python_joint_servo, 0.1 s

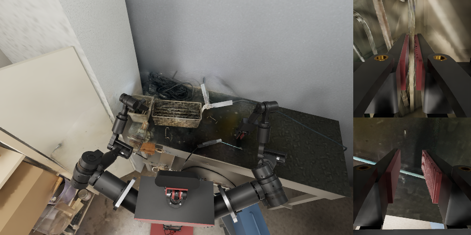R joints -69 62 126 -110 45 143 16, 438 -429 92, -2 3 -100, -2 -100 -2, 25. L joints 34 95 -99 -85 -8 106 5, 631 270 85, 41 -23 -88, -53 -85 -3, 6. Camera -187 6 1314, 52 2 -85, 7 -100 2
right.servo_j([-1.205, 1.074, 2.204, -1.915, 0.778, 2.501, 0.279])
right.gripper.move(0.025)
left.servo_j([0.590, 1.657, -1.724, -1.479, -0.143, 1.845, 0.084])
left.gripper.move(0.006)

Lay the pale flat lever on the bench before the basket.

left.servo_j([0.571, 1.650, -1.724, -1.486, -0.148, 1.869, 0.080])
left.gripper.move(0.001)
